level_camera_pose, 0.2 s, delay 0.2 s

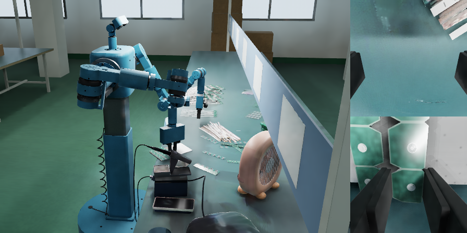R -15 834 1699, 0 100 -6, 81 4 59, 23. L 162 784 2182, -4 100 1, -11 1 -99, 72. Camera 862, 0 34 94, 100 0 0
R496709675500600494581504559023 L541696795496600501489501401072

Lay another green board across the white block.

R496709675499600494581504559020
